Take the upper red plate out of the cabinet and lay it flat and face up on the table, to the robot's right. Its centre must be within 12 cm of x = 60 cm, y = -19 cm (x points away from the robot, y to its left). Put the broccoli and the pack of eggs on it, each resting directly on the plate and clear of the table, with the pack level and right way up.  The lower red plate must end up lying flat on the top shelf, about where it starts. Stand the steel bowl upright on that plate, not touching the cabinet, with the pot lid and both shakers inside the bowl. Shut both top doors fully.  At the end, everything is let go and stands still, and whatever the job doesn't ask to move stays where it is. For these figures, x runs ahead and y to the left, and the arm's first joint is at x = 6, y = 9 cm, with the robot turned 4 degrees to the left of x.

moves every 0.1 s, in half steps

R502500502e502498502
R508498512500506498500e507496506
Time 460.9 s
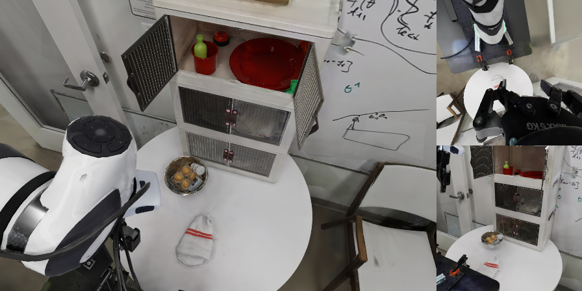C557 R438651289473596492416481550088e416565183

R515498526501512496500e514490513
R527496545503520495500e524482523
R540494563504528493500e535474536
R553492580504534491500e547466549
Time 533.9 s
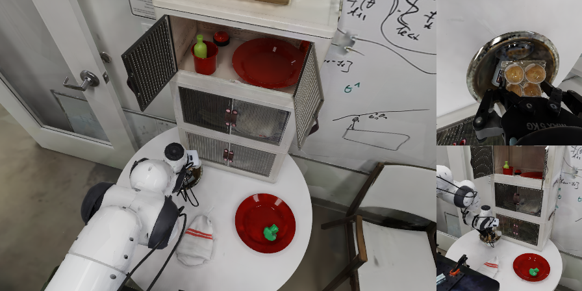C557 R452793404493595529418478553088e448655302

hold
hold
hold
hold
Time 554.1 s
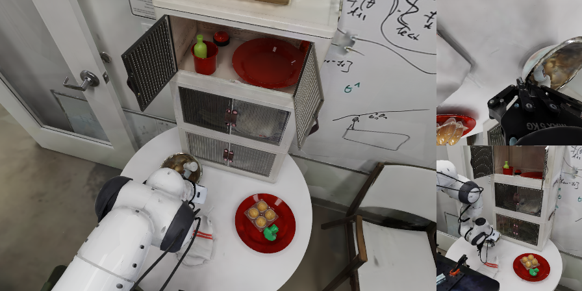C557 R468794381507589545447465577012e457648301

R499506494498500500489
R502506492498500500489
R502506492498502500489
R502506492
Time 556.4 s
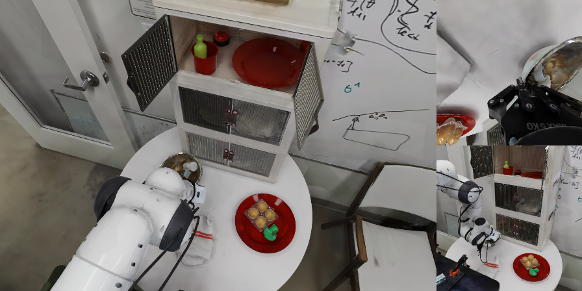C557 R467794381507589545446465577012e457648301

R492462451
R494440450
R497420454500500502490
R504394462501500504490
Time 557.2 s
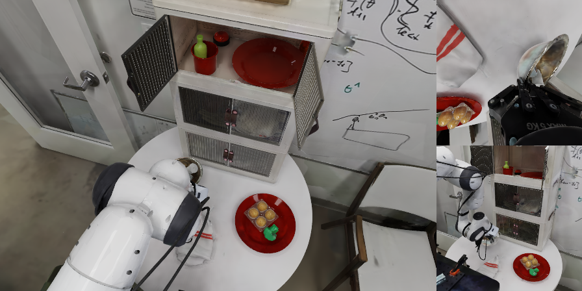C557 R469780375507589546446465577010e462633300

R498352469507502508491e529360467
R496352469507500508491e524360464
R497354467507500506491
R501354465505502505491
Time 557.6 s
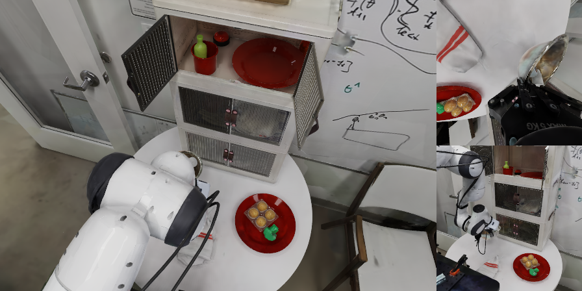C557 R469763373504588548447461575010e465617297

R503354464505502505491
R498384469505502503491
R493414474
R490442478
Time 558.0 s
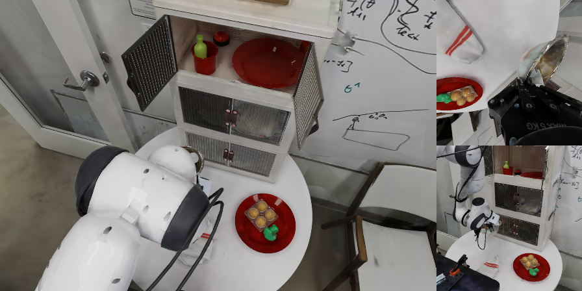C557 R471751371504587549448460575010e466607293

R487458483
R490464490
R493462492
R495464495
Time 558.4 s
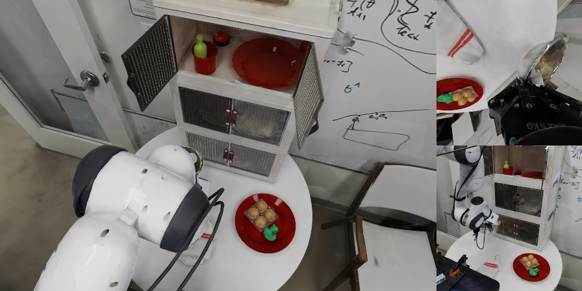C557 R470750370503587549448459575010e466605292

R499472494
R499484496
R498494498
R500502500
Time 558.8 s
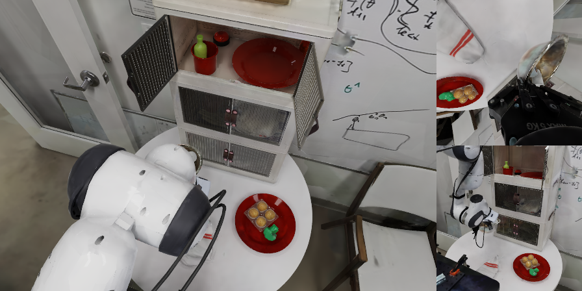C557 R470746369503586550449458575010e467601290

R500506502
R501506504
R501506504
R501506504
R501506504
R501506504
R501506504
R501506504
R531464488504504503491
R561422472505508503491
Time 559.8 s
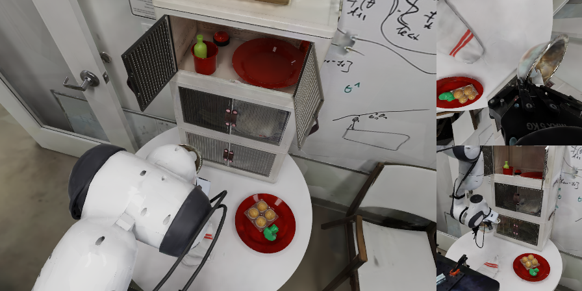C557 R471745369503586551449457575010e468600289

R589384453507512506491
R604356434505514505491
R602342421503514505491
R593340415501512506491
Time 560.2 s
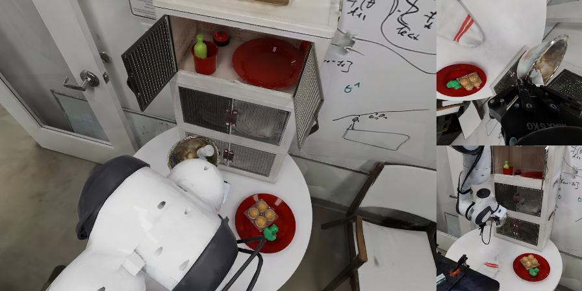C557 R488727364505582557456450575010e477590274

R581344417499512506491
R576346420499512506491
R569350433499514504491
R562354446499516504491
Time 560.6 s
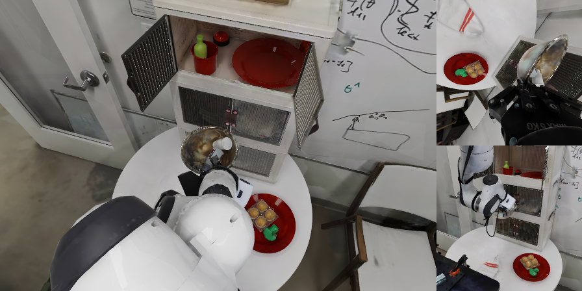C557 R501704357506579561463445575010e481577252

R550356466500516502491
R540358484500518502491
R535360501500518502491
R531362510500520502491
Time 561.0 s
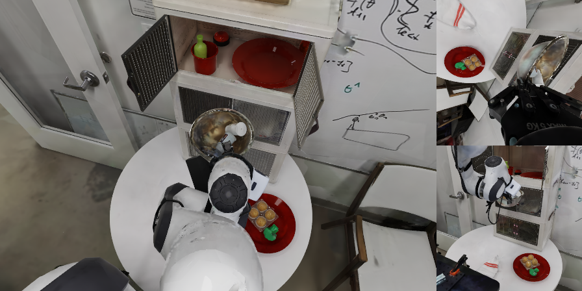C557 R509682357509576565471440575010e477569236

R533360517500520502491
R538360522500522500491
R543358527502522500491
R547360530502524500491e456472468
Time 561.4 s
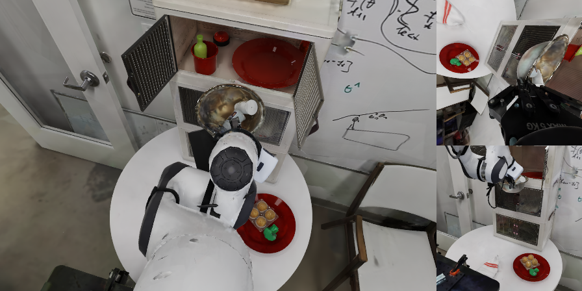C557 R513661362513573567478436574010e472564228

R546366536502524502491e463478482
R547372540502524500491
R545394556502520500491
R544414573500518500491
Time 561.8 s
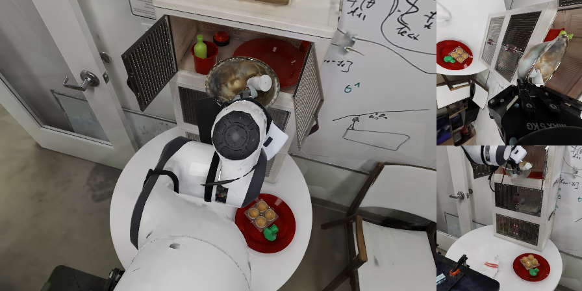C557 R518643368518571568486433573010e469563226

R542444594498516500491
R539462614498514500491
R539474627498512498491
R538476631496512497491
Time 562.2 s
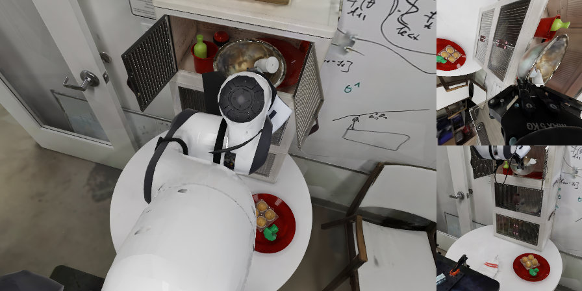C557 R522640381520571568490433573010e471565236

R544482622496512497491
R548490614498512498491
R555510599500512500491
R561530590500514502491
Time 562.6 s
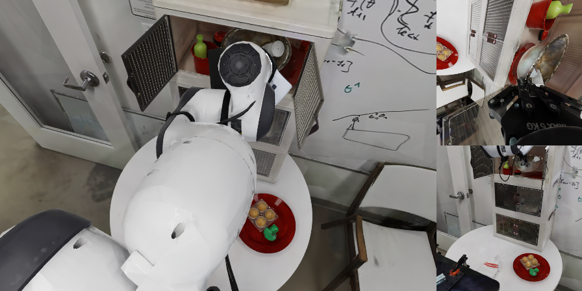C557 R527639397525570566492433574010e473569250

R563544581500516502491
R563548579500516502491
R556546575498514502491
R552544574496514501491
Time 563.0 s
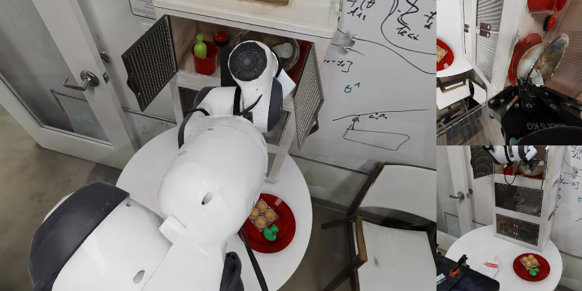C557 R534646406529571565498433574010e477577260

R541540570492510500491
R533540566490508500491
R526536561488506500491
R523534554488504500491
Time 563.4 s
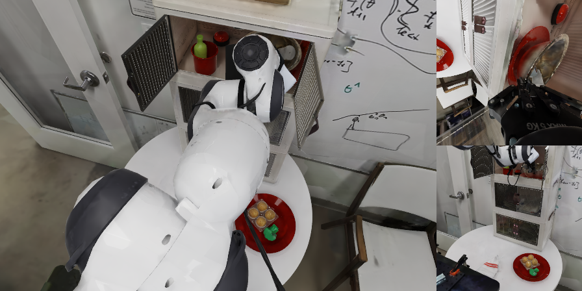C557 R539654414530574560501437578010e479586269

R519530545490504498491
R515526536490502498491e493540545
R513516525493500496491
R508506518
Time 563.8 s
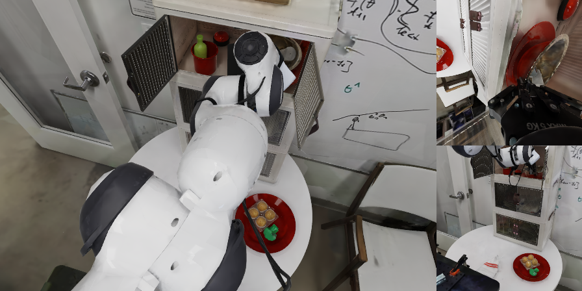C557 R540658418532575557502439579010e480591273

R506504511
R503502507
R503502507
R501500506
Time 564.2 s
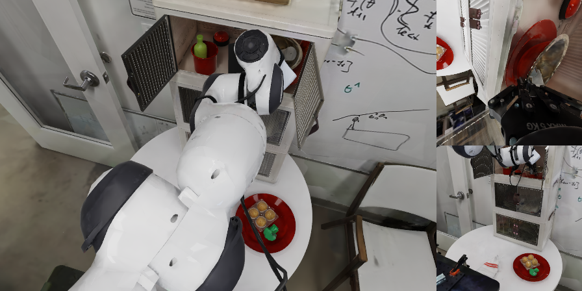C557 R541658418532576556501440580010e479592275

R499502506
R499502504
hold
hold
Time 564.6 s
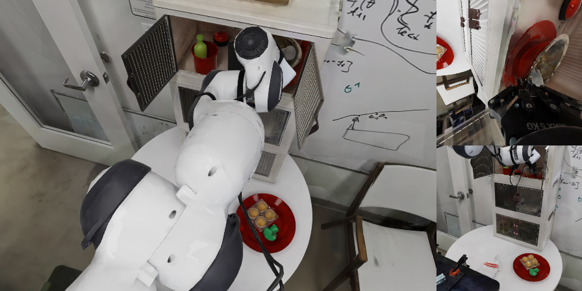C557 R541658419532577556501441581010e479593276

hold
hold
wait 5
R500496492502502500519
R499490487504502501519
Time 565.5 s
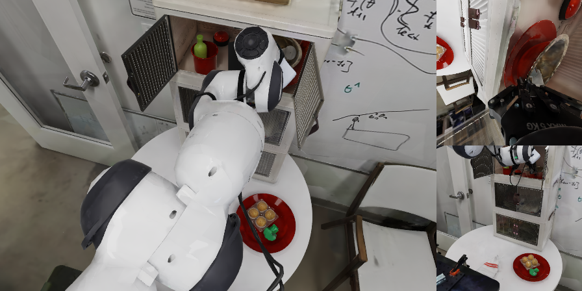C557 R541658419532576556501441581014e479592275

R499474475510502502519
R497460465514502501510
R482450439511502506500
R466446417505500513500
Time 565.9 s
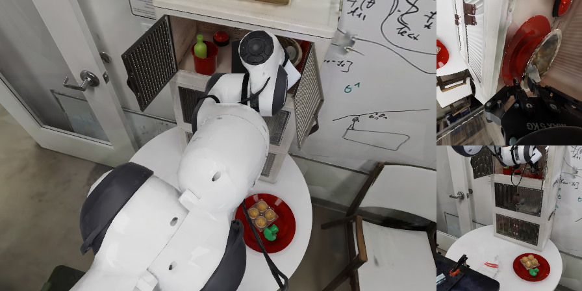C557 R543653417532573560502436577029e480590272

R443440392495498522500
R429438373488494526500
R424442355480492527500
R424448345476492526500
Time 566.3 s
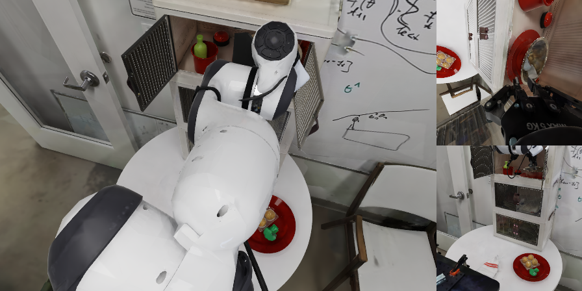C557 R539644406521577561509437577029e480581261

R440452336472492519471
R458454332469492512471e420404406
R479454326466492505474e407410419
R492454325463492500484
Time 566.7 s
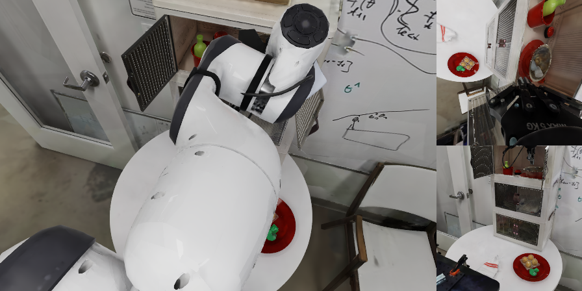C557 R534633384508585552511448585003e473568245

R500452322462494498494
R504452323462494496500
R508452324462494496500
R510452324462494496500
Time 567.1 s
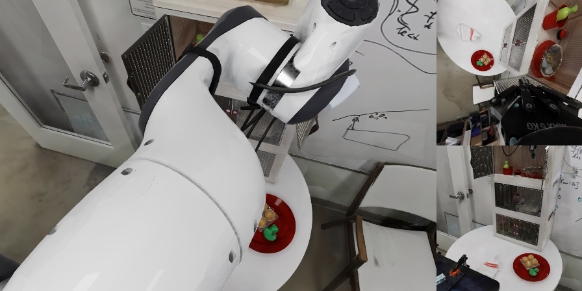C557 R537623361504592539507461592000e463561238

R515452330462494496500
R520450337464496497500
R545458371472502496500
R569468402480510496500
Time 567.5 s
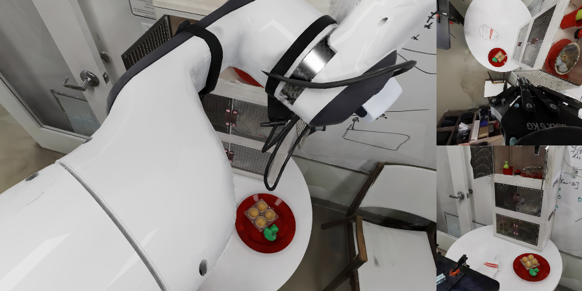C557 R541616341503596527504473596000e455557237

R599484437489516496500e555520493
R619496457495522497500e585536495
R608506500500524500500
R589512533504524501500
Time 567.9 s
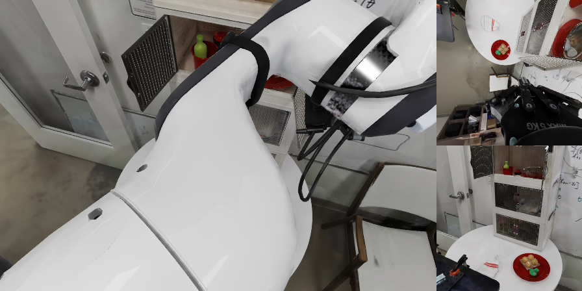C557 R558613334509597524512475596000e463560236

R556516575508524500500
R530516602511524498500
R515512622511524494500
R510510627512524492500
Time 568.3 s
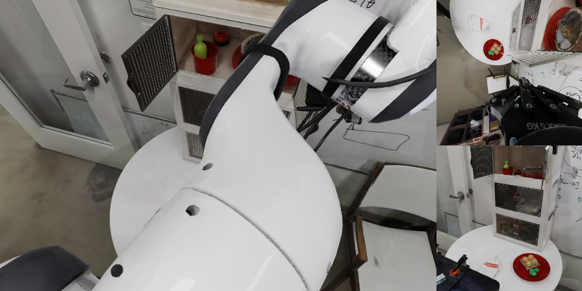C557 R562616348511595529521470593000e473566240

R512506590508520493500
R516502550505514495500
R521498517503510496500
R522496501501508496500
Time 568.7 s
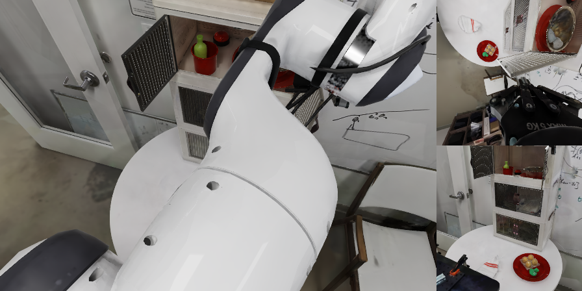C557 R561617357512594531524467591000e475569244

R519496498501508496500
R515498499499508496500
R508498500499506496500
R504500503
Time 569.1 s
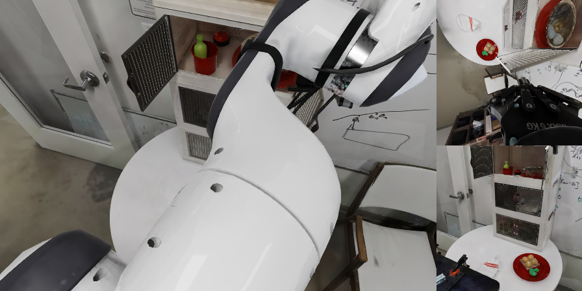C557 R563617356515594530527467590000e476570244

R502500502
hold
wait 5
R478504508
R458506514
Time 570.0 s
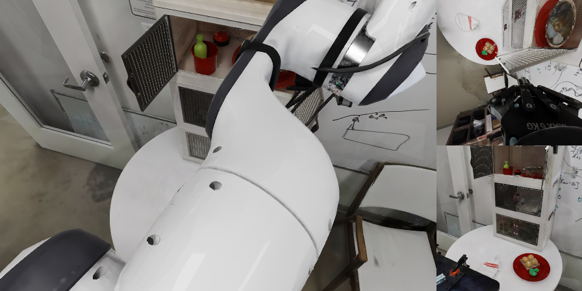C557 R563617357516594531527466590000e475569244

R437510519502500498500
R421510518
R395508513509500494500
R378504505514502491500
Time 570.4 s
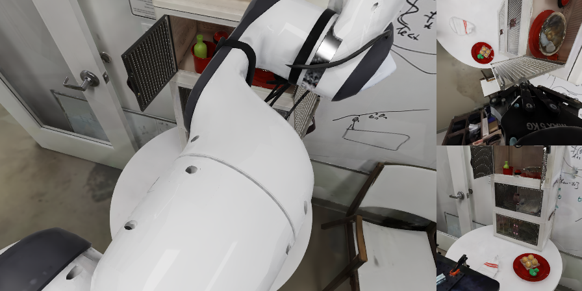C557 R553617366516592537525460588000e471567244

R366506507513502488500
R359516509507504487500
R365522529500502488500
R376524548500504488500
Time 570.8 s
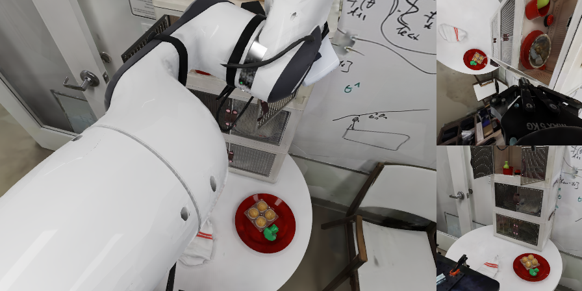C557 R533615374519588544522452585000e458559243

R398522569502504490500e456490526
R419518585504504491500e493506535
R444514592506502493500
R462512596508500493500
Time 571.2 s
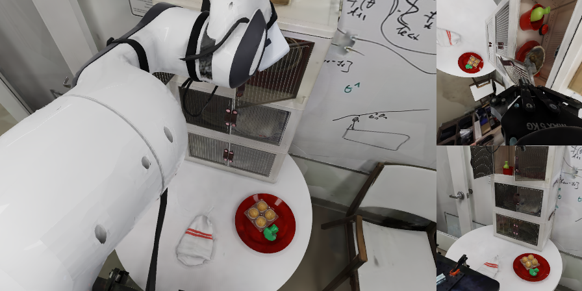C557 R520617386525585546520449584000e455560247

R481508592509500498500
R496506589508498500500
R505506573506498501500
R508504559
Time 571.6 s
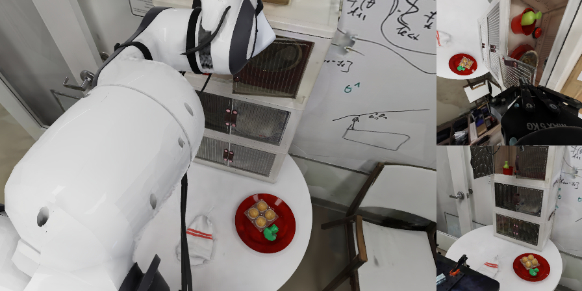C557 R518618398526583549518446582000e461564253

R509502545
R509500537
R506500530
R506500528
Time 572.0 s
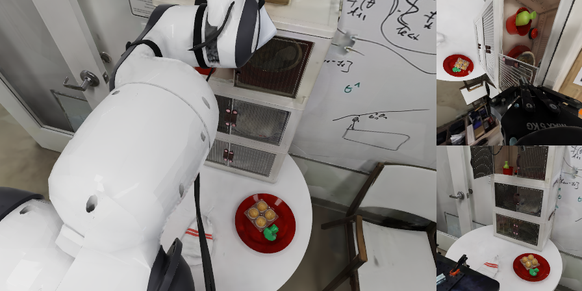C557 R518618404526582551517444581000e464567257

R505500517
R504500509
R503500507
R503500507
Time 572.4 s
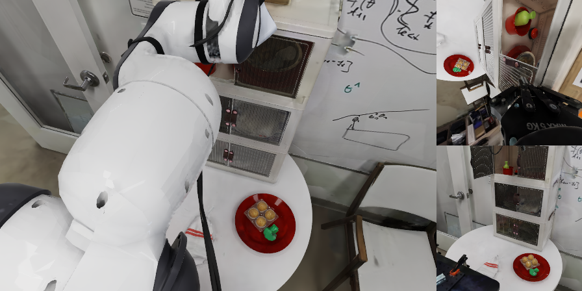C557 R519618405526583550518446582000e465568259

R503500507
R503500507
R503500507
R503500507
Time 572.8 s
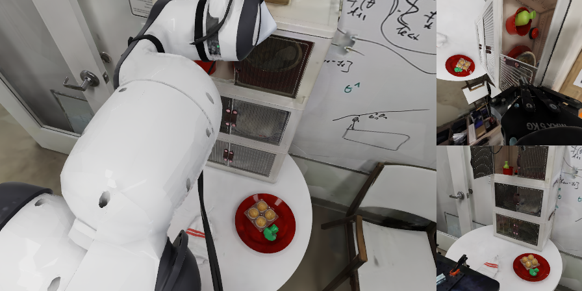C557 R519618405525584549518447583000e465569259

R503500507
R503500507
R503500507
R503500507
R503500507
R488488487
R474476466
R441466451
R408458434
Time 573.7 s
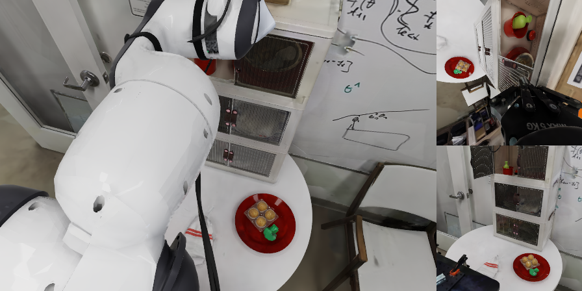C557 R515614405523583551519445581000e463567257

R361464422492498498500
R328474413487496495500
R312486410481496492500
R312496403477498491500
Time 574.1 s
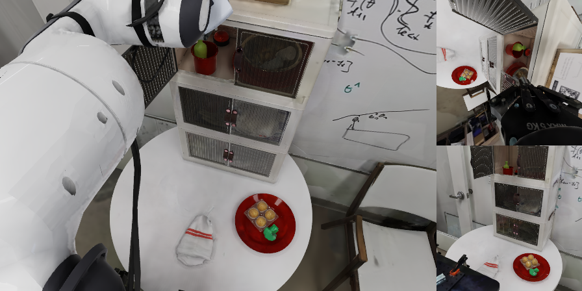C557 R494606402519583553518444581000e452559251

R320504401476500489500
R329506401478502489500
R340510415480502488500
R347512431482502488500e377494454
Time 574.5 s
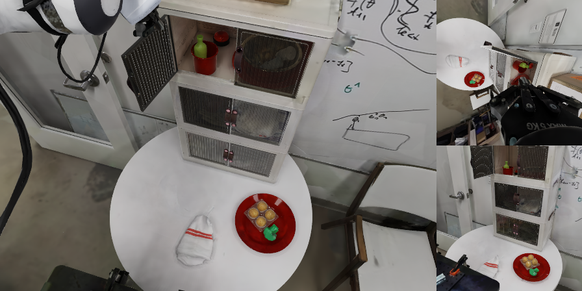C557 R459600394517586547514450586000e428554245

R365522470484504490500e448498483
R378530507487506493500
R405544533491506496500
R416550552493504503500
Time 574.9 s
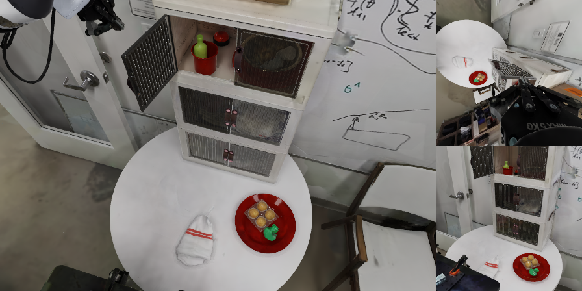C557 R439600394525586544512452587000e425554245

R455576540494500509500
R486602526494500511500
R518604502494500511500
R529596488495498505500e499498494
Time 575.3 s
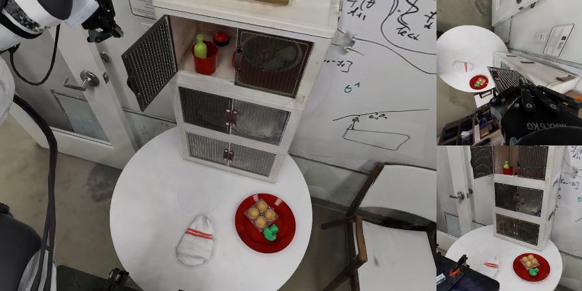C557 R436609399522588543514454588000e437557252

R543570468
R555548450
R583528436499500494500
R608518424500502488500
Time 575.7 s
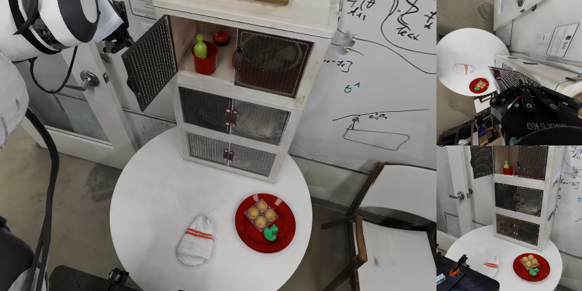C557 R443616398515589543515455588000e435556250

R638516427503504484500
R655520432504504482500
R665524453504502482500
R665526471505500485500
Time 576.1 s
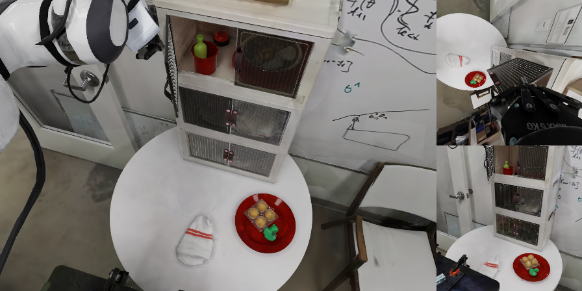C557 R461614394519586546513451586000e429554245

R655528500504500489500
R642528524504498491500
R619528545505496495500
R601522562506496499500
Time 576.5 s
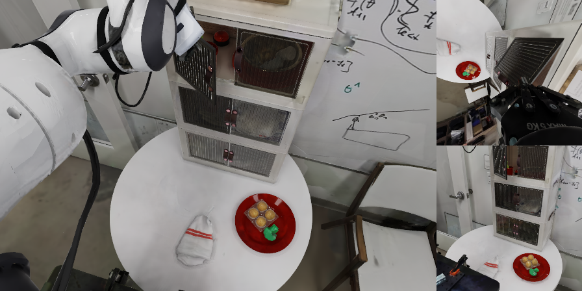C557 R486616397526583549510447584000e441556249

R580518568508496502500e596538551
R559516568508496502500e577540551
R535512558506496501500
R521508547
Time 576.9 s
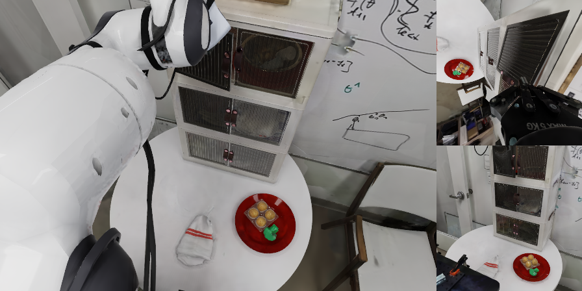C557 R495618405525581552508444583000e453561255

R513504535
R513502525
R512502519
R511504517
